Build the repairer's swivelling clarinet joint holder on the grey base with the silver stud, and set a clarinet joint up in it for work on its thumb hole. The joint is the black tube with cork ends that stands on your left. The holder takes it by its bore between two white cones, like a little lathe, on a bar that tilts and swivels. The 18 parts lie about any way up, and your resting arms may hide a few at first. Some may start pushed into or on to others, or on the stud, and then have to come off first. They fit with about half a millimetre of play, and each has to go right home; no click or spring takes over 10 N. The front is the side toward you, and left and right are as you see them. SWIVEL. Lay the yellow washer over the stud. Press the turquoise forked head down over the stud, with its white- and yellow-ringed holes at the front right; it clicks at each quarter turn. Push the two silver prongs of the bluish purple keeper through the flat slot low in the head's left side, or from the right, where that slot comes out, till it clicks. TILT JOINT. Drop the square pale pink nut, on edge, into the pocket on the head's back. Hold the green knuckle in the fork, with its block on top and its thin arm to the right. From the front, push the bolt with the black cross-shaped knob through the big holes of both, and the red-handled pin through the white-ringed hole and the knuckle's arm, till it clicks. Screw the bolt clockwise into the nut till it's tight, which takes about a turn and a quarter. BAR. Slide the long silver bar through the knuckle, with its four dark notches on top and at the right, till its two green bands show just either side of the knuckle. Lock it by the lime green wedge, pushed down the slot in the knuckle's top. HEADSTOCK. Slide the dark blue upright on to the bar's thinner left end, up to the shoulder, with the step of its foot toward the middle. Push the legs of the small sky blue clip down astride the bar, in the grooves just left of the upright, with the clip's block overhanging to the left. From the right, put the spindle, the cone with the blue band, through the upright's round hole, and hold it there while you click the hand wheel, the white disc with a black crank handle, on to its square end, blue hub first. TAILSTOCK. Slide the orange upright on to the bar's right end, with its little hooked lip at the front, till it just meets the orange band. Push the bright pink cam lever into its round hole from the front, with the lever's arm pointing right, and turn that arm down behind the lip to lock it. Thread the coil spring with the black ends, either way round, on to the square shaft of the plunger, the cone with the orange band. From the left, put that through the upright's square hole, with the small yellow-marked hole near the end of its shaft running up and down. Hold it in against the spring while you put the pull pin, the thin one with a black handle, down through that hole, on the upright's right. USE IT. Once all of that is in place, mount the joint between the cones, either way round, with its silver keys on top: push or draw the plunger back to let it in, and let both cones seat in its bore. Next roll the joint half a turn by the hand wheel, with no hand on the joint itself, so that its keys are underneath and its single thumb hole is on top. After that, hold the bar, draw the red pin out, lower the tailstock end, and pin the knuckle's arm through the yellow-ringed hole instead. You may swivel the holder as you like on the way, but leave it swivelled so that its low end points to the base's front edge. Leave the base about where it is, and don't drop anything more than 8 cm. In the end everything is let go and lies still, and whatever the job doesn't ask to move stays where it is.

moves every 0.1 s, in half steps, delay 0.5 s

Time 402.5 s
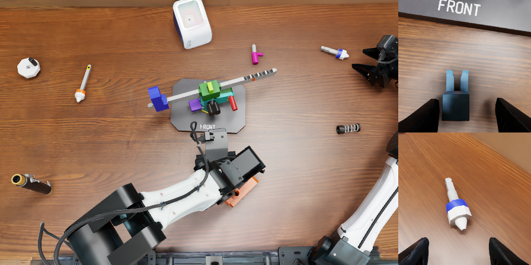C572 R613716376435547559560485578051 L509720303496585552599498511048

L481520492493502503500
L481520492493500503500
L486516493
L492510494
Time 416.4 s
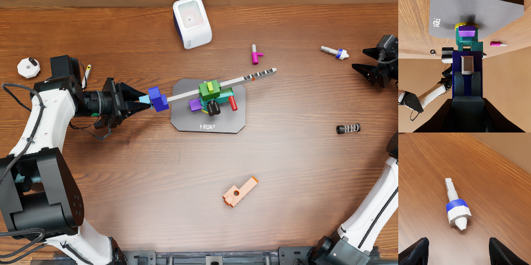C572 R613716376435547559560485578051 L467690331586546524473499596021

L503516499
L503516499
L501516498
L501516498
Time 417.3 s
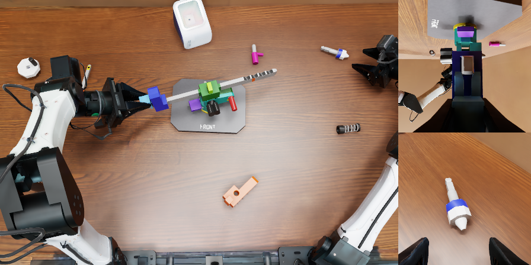C572 R613716376435547559560485578051 L467691331585546525473498596021

L498502499498504499490
L496492499
L495492504
L493492507
L493494507
L493492507
L493494507
L493498507
L493500507
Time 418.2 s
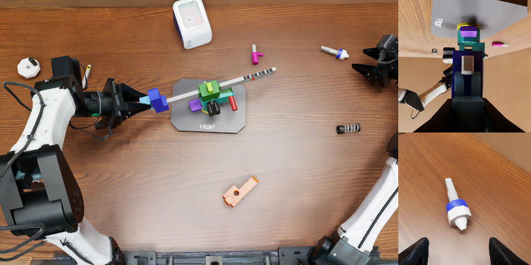C572 R613716376435547559560485578051 L468691331586545523474501597021

L494502505
L497504505502502501490
L499506504
L499510504
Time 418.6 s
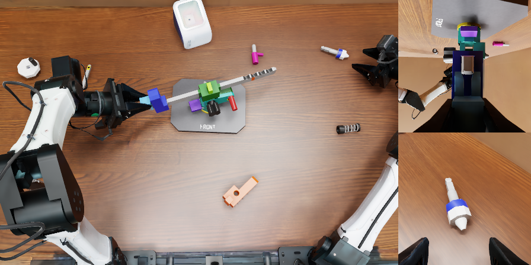C572 R613716376435547559560485578051 L468691331587545522475500597021

L498512503
L499514504
L501518503
L501518503
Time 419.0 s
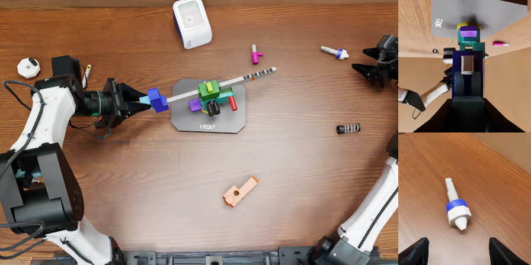C572 R613716376435547559560485578051 L468691331587545522475500597021

L500518500
L500516500
L500516500
L497510501
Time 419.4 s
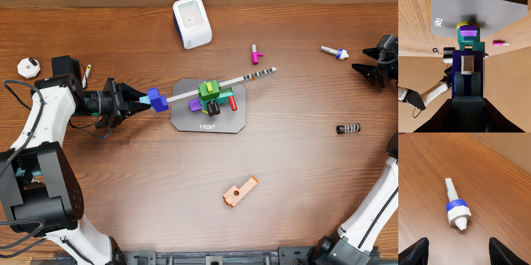C572 R613716376435547559560485578051 L468691331587544522475500597021

L497498501
L498496499
L499494497
L499494497
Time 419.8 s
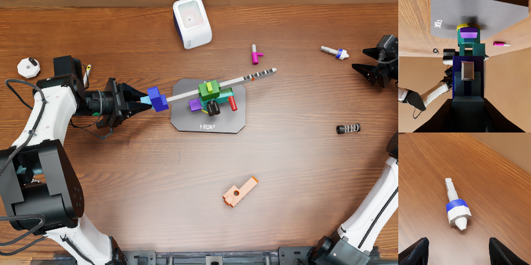C572 R613716376435547559560485578051 L468693331587544521476501597021

L498492499
L498492499
L500492500
L500492500
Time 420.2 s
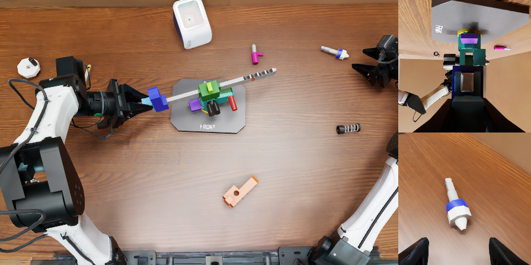C572 R613716376435547559560485578051 L468694331587545521476501597021

L500492500
L499492502
L499492502
L499494502
L499496502
L499496502
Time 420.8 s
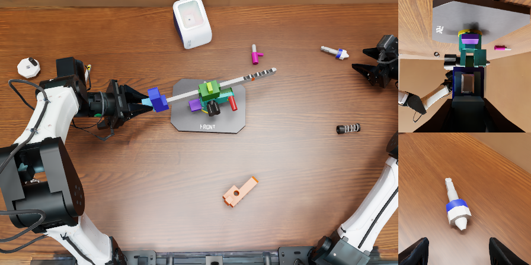C572 R613716376435547559560485578051 L468694331587545521476501597021

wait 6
L496502502501498498490
L493508503501496498490
L494510501
L493518495494496501490
L494522491492496504490
L492528490491496506490
L492532490490496508490
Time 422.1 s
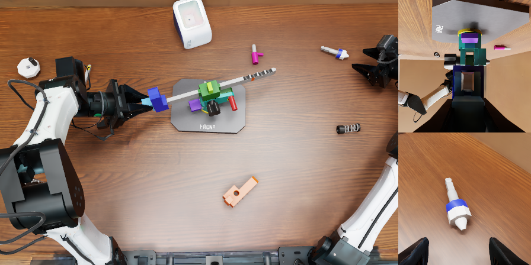C572 R613716376435547559560485578051 L468694331586546521476499597021

L490536490489496509490
L488540489488496511490
L489546488487498513490
L487550487485498514490
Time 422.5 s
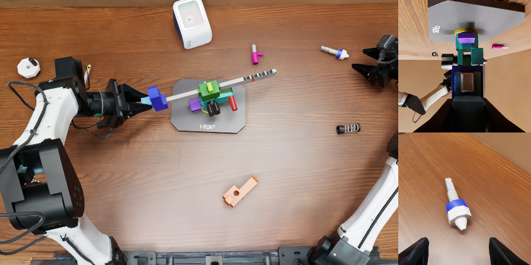C572 R613716376435547559560485578051 L468694332586545522476498597021

L489554485484498516490
L489558485483498518490
L489558485483498518490
L489556485484498516490
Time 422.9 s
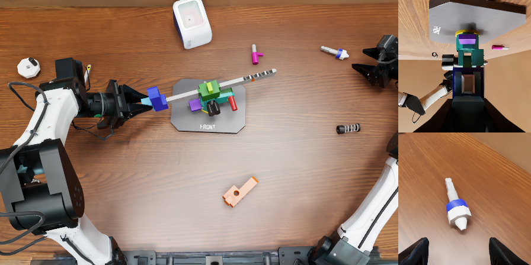C572 R613716376435547559560485578051 L468695331586545522475499597021

L487554484484498516490
L489552485485498514490
L489552485485498514490
L489552485485498514490
L487550487485498514490
L500500500500500500490
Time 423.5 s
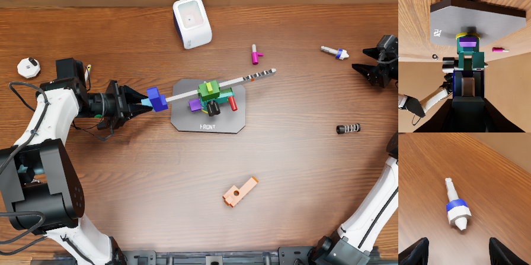C572 R613716376435547559560485578051 L468695331586547522475499597021

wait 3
L498504499499500502522
L498504499499500502522
L500502500500500500518
L503496499
L504494501
L504492501
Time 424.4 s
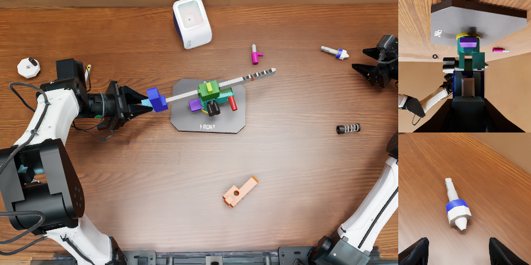C572 R613716376435547559560485578051 L468696331586547522475499597023

L502492501
L499492502
L496494502
L498496503
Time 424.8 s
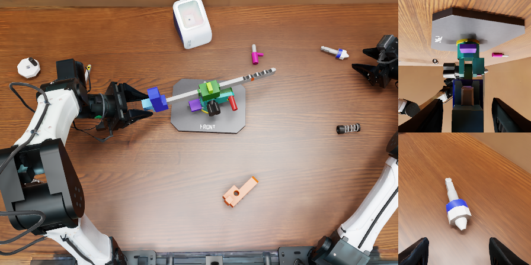C572 R613716376435547559560485578051 L467697331584549522475500597042

L499498504
L501498503
L499498504
hold
L499498504
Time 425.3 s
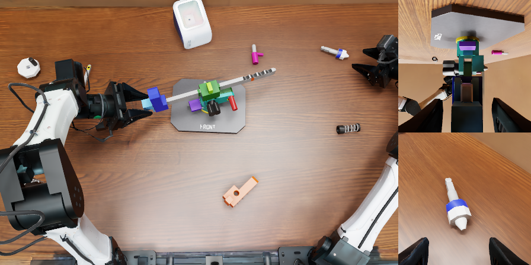C572 R613716376435547559560485578051 L467696331585548522475499597042

L499498504
L498498506
L498498506
L499498504
hold
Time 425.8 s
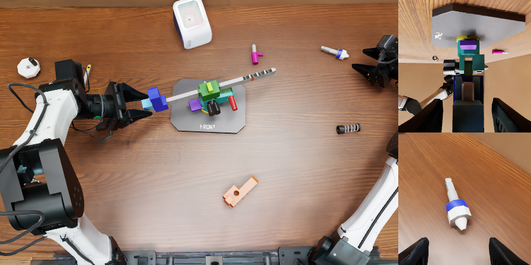C572 R613716376435547559560485578051 L467696331585547522475499597042

hold
hold
R484512513501498498500
R470522523501496498500
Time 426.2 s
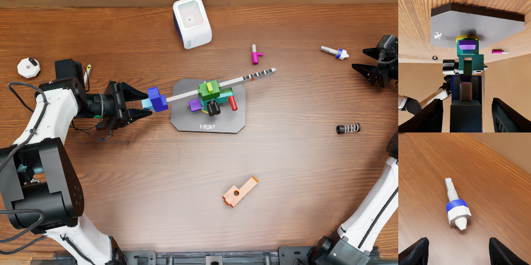C572 R613716376435547559560485578051 L467696331585547522475499597042

R463530526497494501500
R462534520493494503500
R469540520493498503500
R479544517493500503500
R483542515492502502500
R482544512492502502500
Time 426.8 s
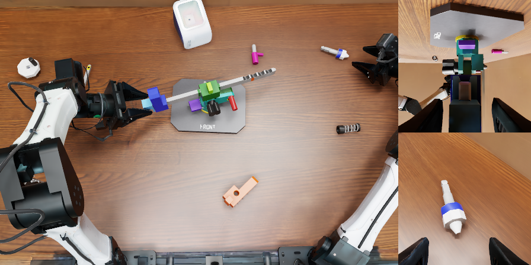C572 R613715378435546560560482578051 L467696331585547522475499597042

R484542513493502500500
R483542510492502502500
R483546508491502503500
R483548508491502503500
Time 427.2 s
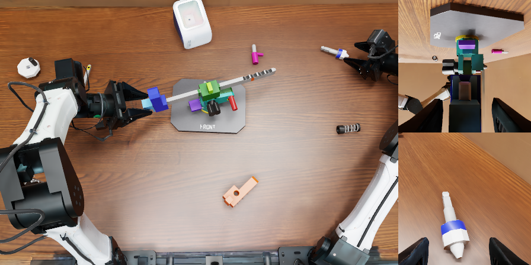C572 R608716382433546559558481580051 L467696331585547522475499597042

R485548504491502503500
R488546499491502503500
R491544496491500503500
R492546494488500504500
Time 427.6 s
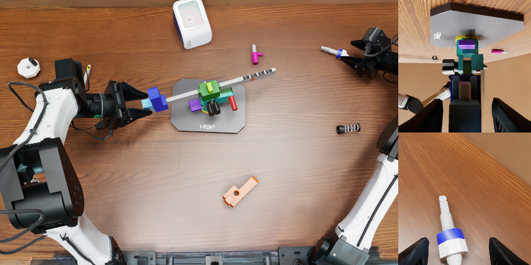C572 R606717384434546559558480579051 L467696331585547522475499597042

R492544494491500503500
R494538498492500502500
R496526499
R497514501
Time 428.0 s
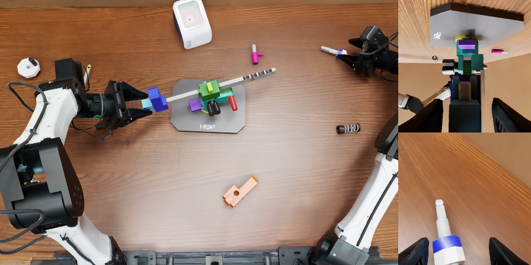C572 R605717385434546560558480579051 L467696331585547522475499597042

R499504502
R499504502
hold
hold
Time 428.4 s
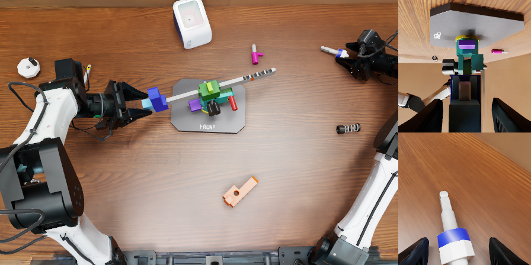C572 R604722384433547558558484580051 L467696331585547522475499597042

hold
hold
hold
hold
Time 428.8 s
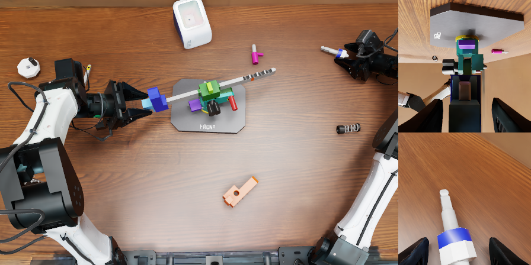C572 R604722385433547558558484580051 L467696331585547522475499597042

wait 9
R501502498500500500460
R501502498500500500460
R500500500500500500469
R501500498500500500470
R501500498500500500470
hold
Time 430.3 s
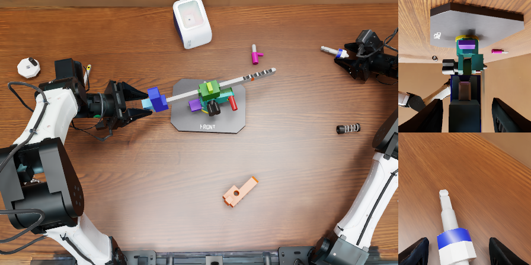C572 R604723385433547558558484580041 L467696331585547522475499597042

hold
hold
hold
hold
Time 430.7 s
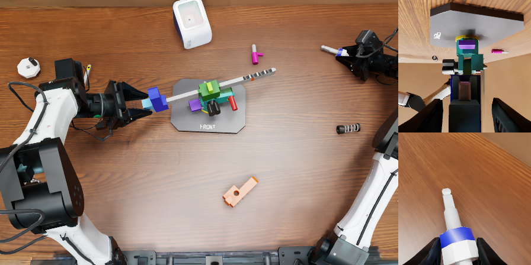C572 R604723385433548558558485580030 L467696331585547522475499597042

R500488500 L489498498499500502500
R500476500 L476494496
R506460502 L463490494
R513444502504502498490 L455488496
R539432503510506500490 L454490493
R559420499515508503490 L456490494504502505500
R580414497519510504490 L456498497508506510540
R598416492523512506490 L454508500510508517540
R598422487523512509490 L453518502510510521521
